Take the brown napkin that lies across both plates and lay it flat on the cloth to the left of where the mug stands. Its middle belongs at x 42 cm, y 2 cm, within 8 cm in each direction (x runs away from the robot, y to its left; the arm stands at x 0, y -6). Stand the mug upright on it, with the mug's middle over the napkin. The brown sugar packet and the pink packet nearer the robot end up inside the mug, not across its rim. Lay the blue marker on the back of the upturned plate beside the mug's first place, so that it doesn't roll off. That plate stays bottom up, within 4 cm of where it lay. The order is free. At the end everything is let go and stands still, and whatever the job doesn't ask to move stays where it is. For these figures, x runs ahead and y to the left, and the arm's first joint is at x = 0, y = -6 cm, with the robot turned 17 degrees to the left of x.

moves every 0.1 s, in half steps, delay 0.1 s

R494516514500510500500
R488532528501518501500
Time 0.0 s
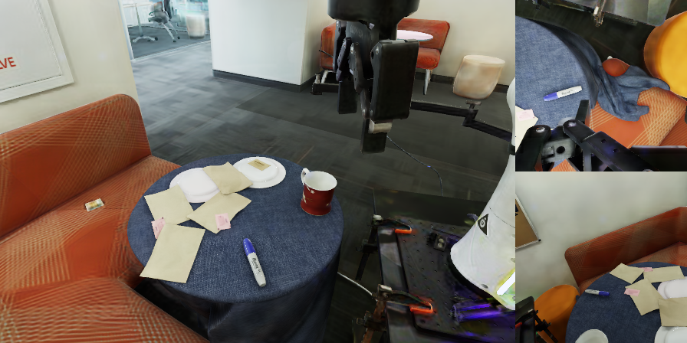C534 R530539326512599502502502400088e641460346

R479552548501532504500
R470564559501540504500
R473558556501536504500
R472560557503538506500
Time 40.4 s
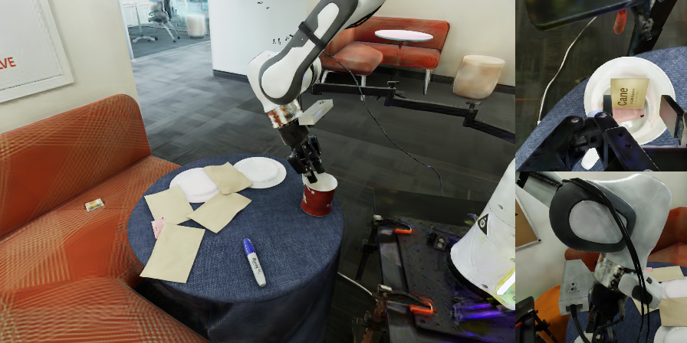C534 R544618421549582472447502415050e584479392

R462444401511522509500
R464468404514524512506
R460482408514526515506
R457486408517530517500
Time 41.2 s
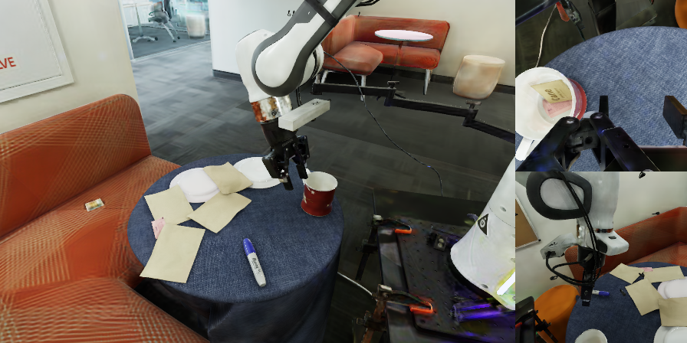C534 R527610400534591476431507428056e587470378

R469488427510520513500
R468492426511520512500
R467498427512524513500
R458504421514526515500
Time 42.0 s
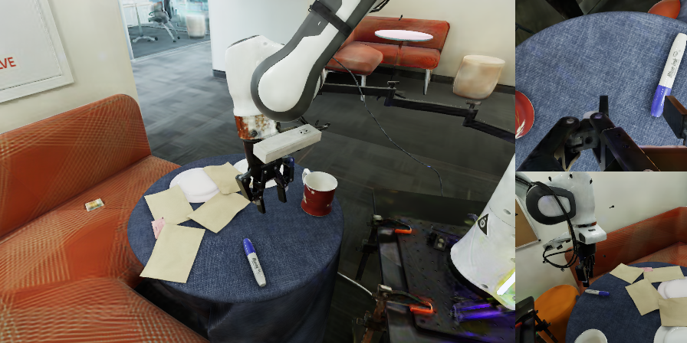C534 R511613382518597484417507444056e585468371

R471550437517528515500
R477562447517526512500
R483568461515522510500
R488564473512520510500
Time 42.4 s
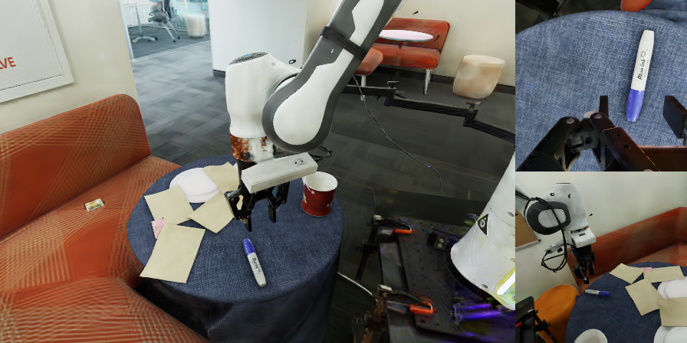C534 R505620372509599491410504456056e581470368

R493548484508514506500
R499540490507512504500
R500532494507510504500
R500528497507508504500
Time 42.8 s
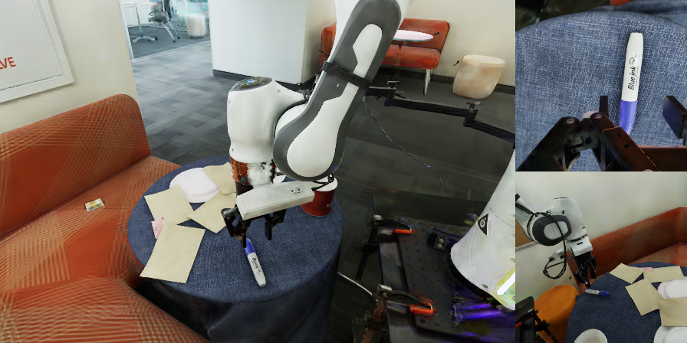C534 R503627369504600495407502463056e575473368

R502524496506508503500
R504522496503506503500
R503522497503506503500
R504522499503506503500
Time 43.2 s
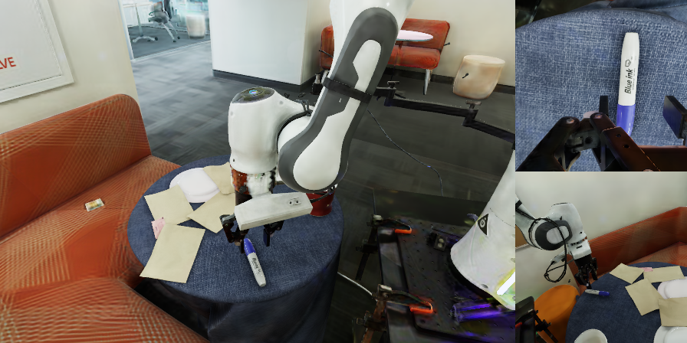C534 R502631368502600497406501466056e572475367

R504522499504506502500
R506516497
R504510499
R504504502
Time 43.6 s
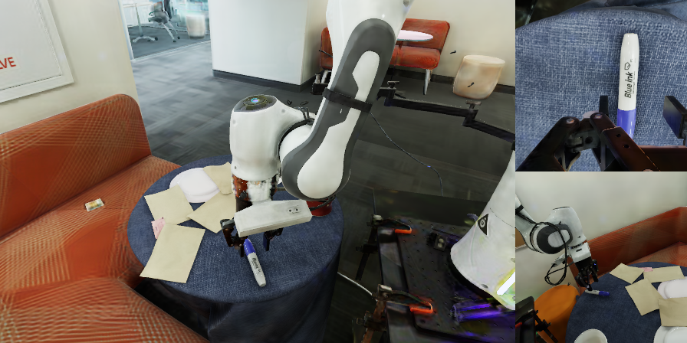C534 R502633368501600499405501468056e570477366

R503502503
R504500504
R503500503
hold
hold
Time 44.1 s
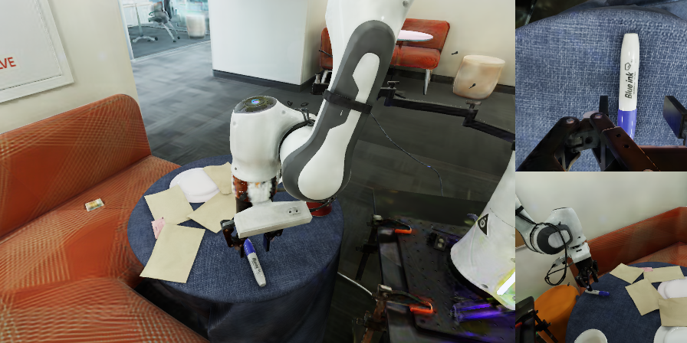C534 R502634368501600499405501469056e570477366

hold
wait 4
R501520501
R499540501
R499556501
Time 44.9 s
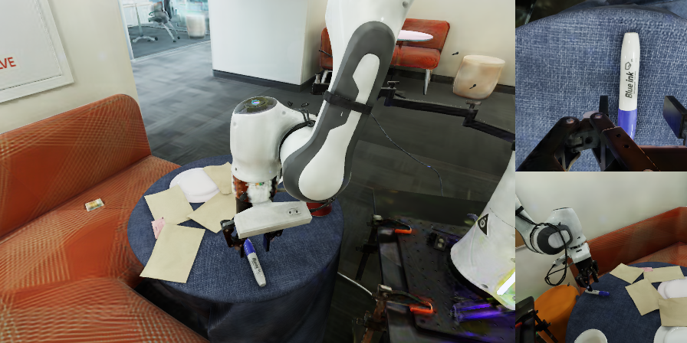C534 R502634368501600499405501469056e569477366

R497566500
R494552500
R489538500
R487522501
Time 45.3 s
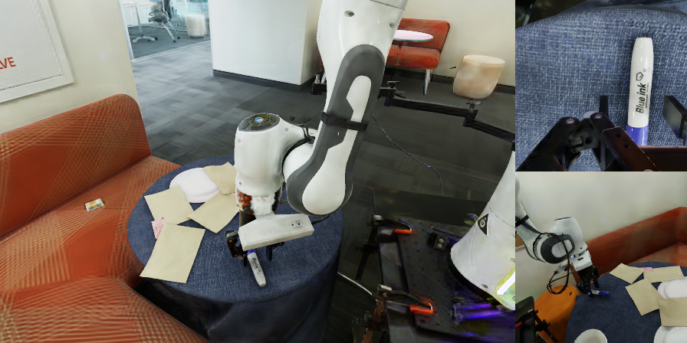C534 R504642368501600499405501469056e565482366

R486512502
R489508503
R489508503
R491508503
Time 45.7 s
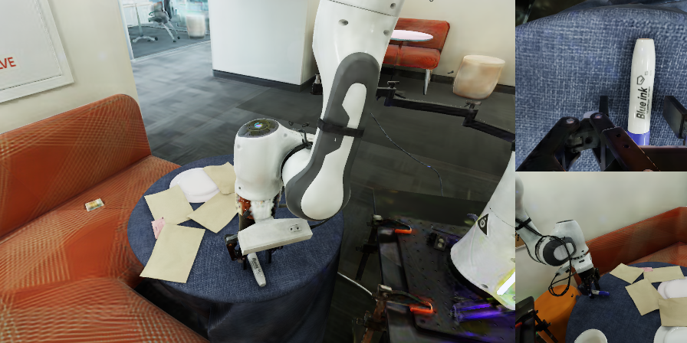C534 R503644368501600499405501469056e563483367

R493510501
R493508501500500500460
R491506503500500500460
R490504501500500500460
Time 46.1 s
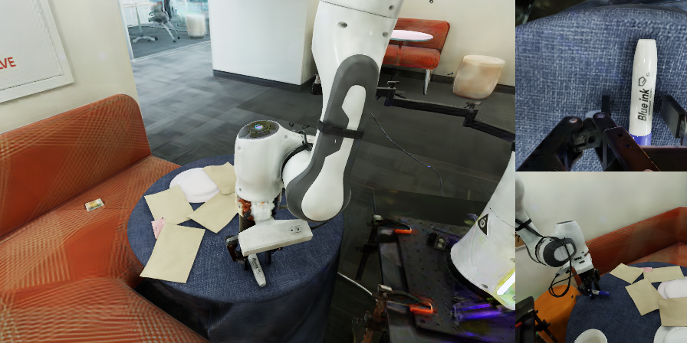C534 R503645368501600499405501469048e563484367

R490504501500500500460
R494504503500500500466
R497506503500500500476
R497506503500500500480
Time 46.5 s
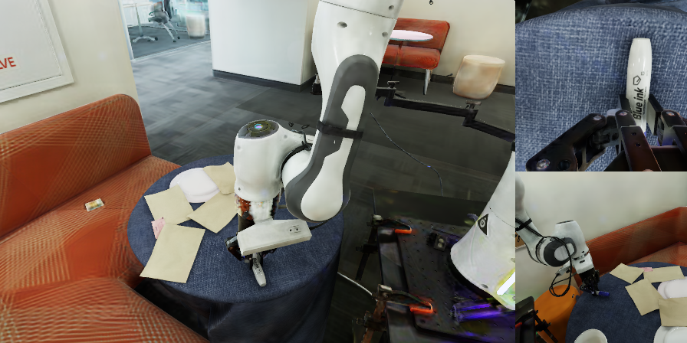C534 R503645368500600499405500469020e563484367

R497506503500500500480
R497506503500500500480
R497506503
R497506503
R499506501
R499506501
R498482513500498500490
R499460523500496500490
R502450551499492499490
R507440571500488497490
R510434587500484497490
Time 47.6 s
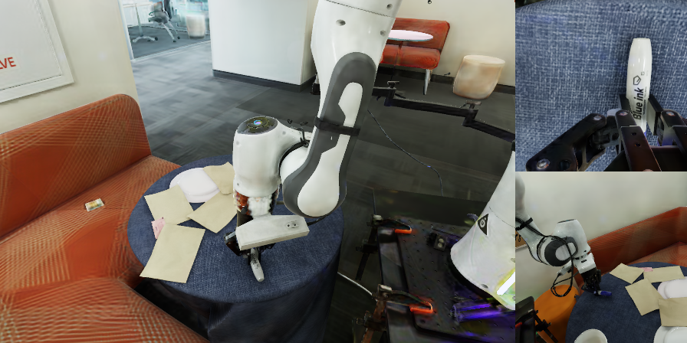C534 R501643372500600499405499468020e563483368

R513440563500486497490
R515446560499480496490
R517452561499476496490
R517456573499470496490
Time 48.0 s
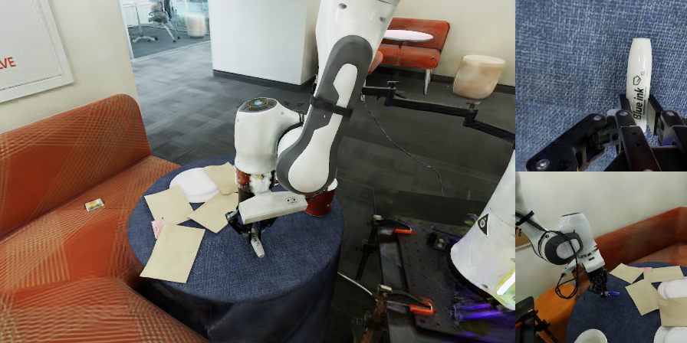C534 R501639384500600500407500463020e567482374

R514460558497476497490
R515460563497476497490
R512460565499474496490
R512460577499472496490
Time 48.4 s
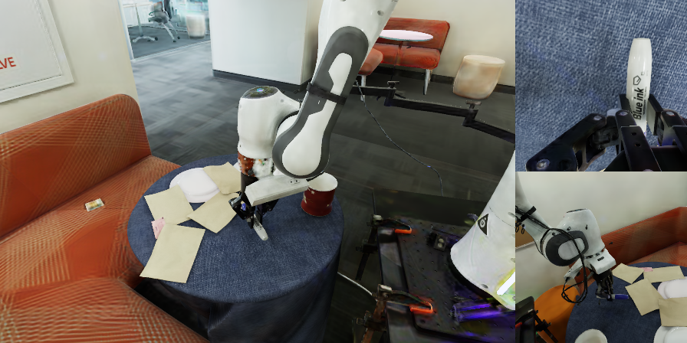C534 R502637396500600500411500454020e570481379

R510464557499478496490
R510466560497478497490
R510468562497476497490
R509468574497474497490
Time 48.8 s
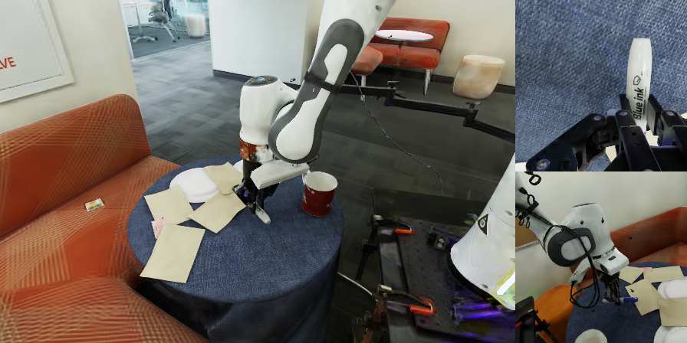C534 R503635407500600501415500447020e573481383

R507472557497480497490
R505476561497480497490
R504478562494478497490
R502478572494474497490
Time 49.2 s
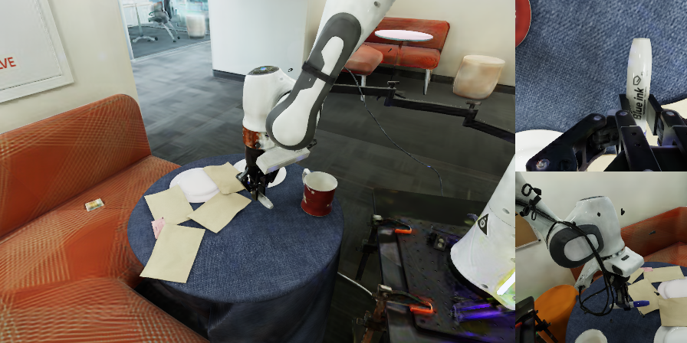C534 R504633419500600502420501440020e576482388

R500478555496480498490
R500480561496480498490
R500480561494476497490
R500478572494474497490
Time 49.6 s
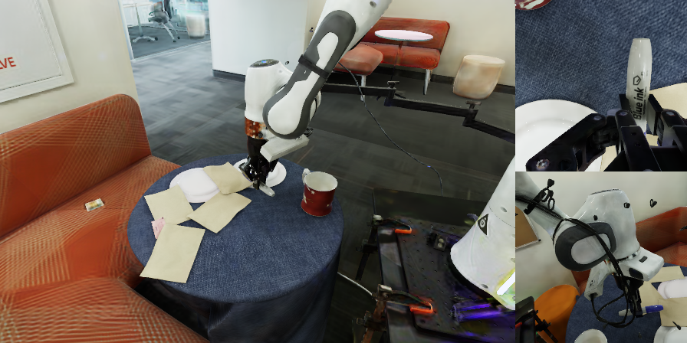C534 R505632430500600502425501434020e577484392

R499480557496478498490
R497484561494478500490
R497488564494474500490
R497488575493470498490
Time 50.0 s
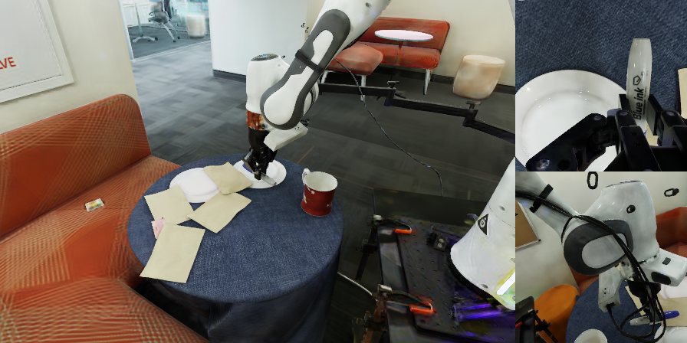C534 R506632442501600502431502428020e579486397

R496486556494476500490
R496494559494478500490
R494500555496478498490
R493502554496478498490
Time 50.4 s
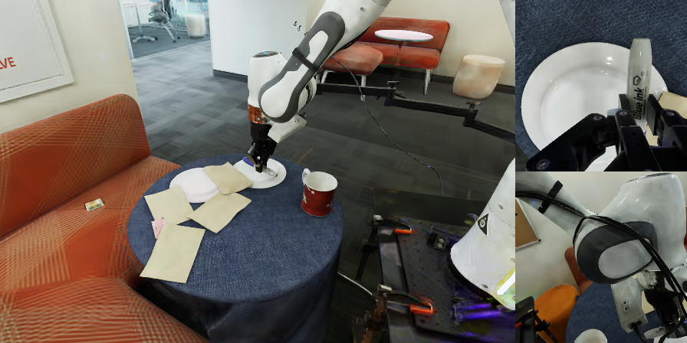C534 R507633453501600502438502422020e579490402

R493502551496480498490
R492496538494484500490
R492496530494486500490
R492496521494486500490
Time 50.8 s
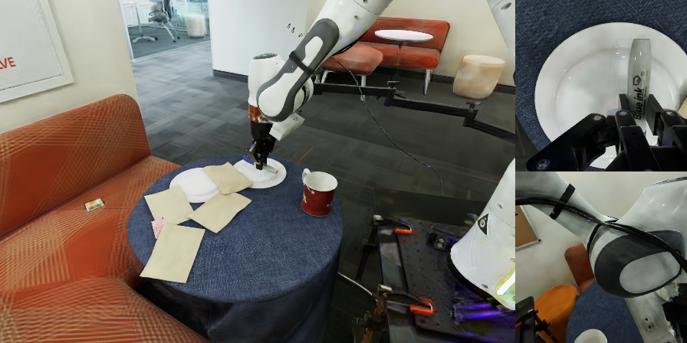C534 R507636461501600502443502418020e579495406

R493496515496486498490
R493494513496488498490
R494492511496488498490
R494490511496488501490
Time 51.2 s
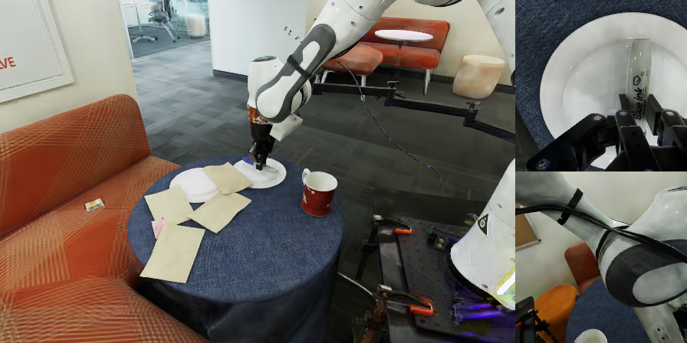C534 R507639464501600501446502416020e579498408

R495490513496488501490
R497488511497490500490
R494484506497490500490
R493482501497492500490
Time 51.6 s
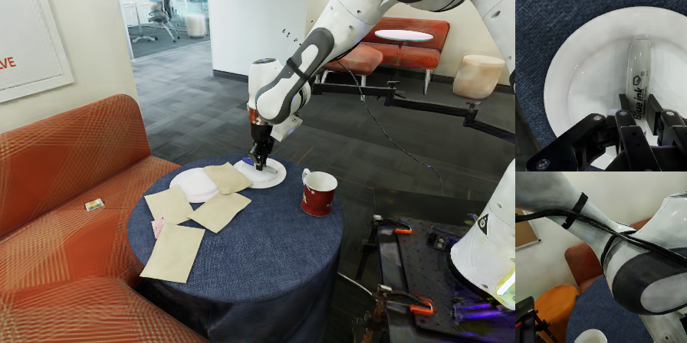C534 R507641466501600501447502415020e579500409

R493478498496492498490
R494476497494492500490
R494476497496492498490
R494476494496494501490
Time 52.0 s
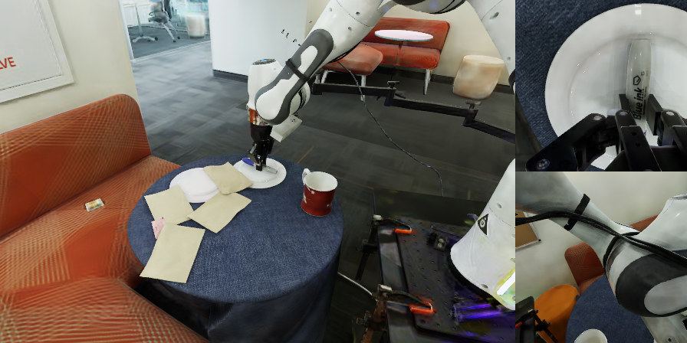C534 R507641467502600501448502415020e578501409

R494478494496496501490
R499482493
R503484494
R503488494
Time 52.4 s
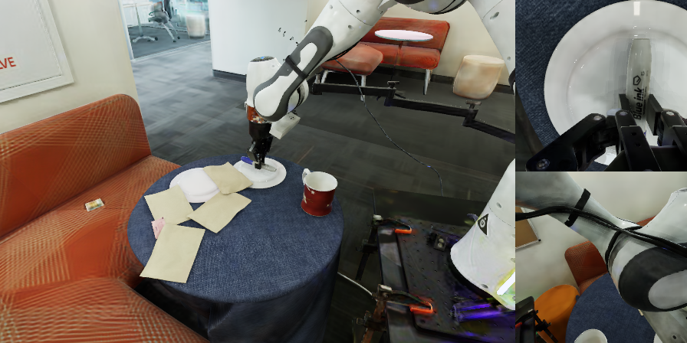C534 R506639467501600500450501413020e579501410

R503492494
R502496493
R503498492
R504500493
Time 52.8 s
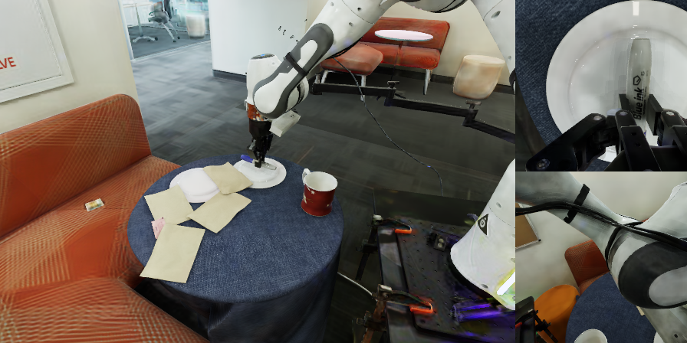C534 R506638467501600500450500413020e579500410

R504500493
R503500497
hold
hold
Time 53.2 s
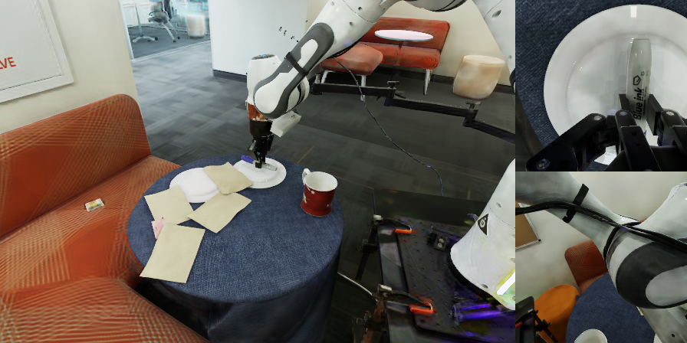C534 R506638466501600499450500413020e580500409

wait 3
R499508501
R497516503
R497516503
R497518506
R494518506
R493518507
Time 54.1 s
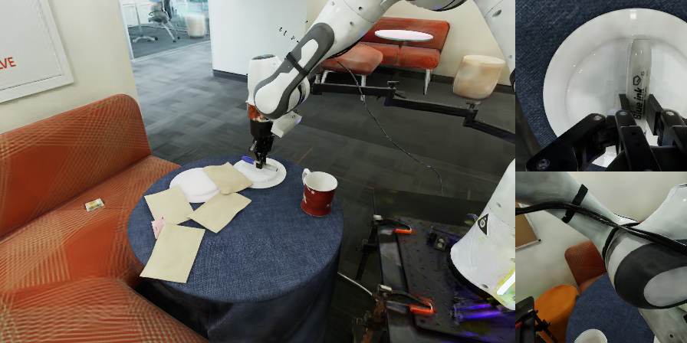C534 R507638465502600499450500413020e580500409

R493518507
R491520508
R491520508501500501520
R490518507501500501520
R490518507501500501520
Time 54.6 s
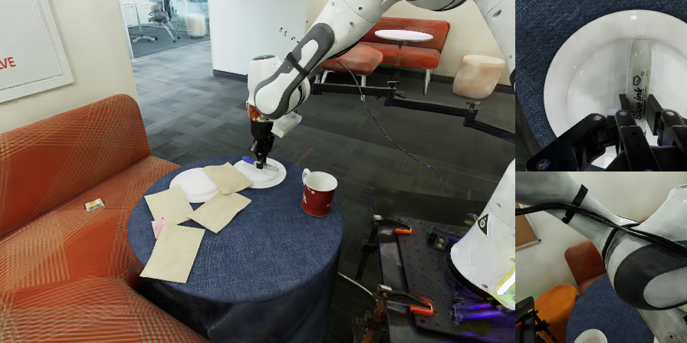C534 R507639465502600499450500413024e580500409

R490518507501500501512
R490518507
R490516507
R490512510
